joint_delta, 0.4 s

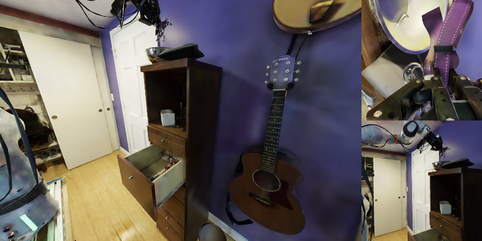R joints -5 -21 -3 -97 1 127 89, 572 -78 759, 79 -8 -61, 61 -6 79, 14. Camera 163 -601 489, 69 66 -30, 69 -73 0

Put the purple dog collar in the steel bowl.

R494592512616490510525486
